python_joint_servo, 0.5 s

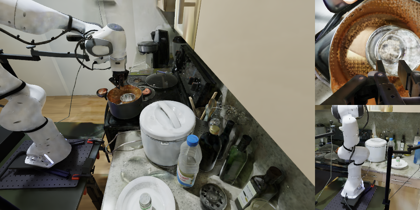R joints 17 -19 13 -139 21 118 54, 348 269 205, -13 23 -96, 60 79 11, 23. Camera 556 -519 639, 2 80 -59, 100 -2 0
arm.servo_j([0.289, -0.339, 0.222, -2.423, 0.375, 2.052, 0.938])
arm.gripper.move(0.023)

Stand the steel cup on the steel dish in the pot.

arm.servo_j([0.300, -0.318, 0.215, -2.406, 0.369, 2.052, 0.945])
arm.gripper.move(0.024)
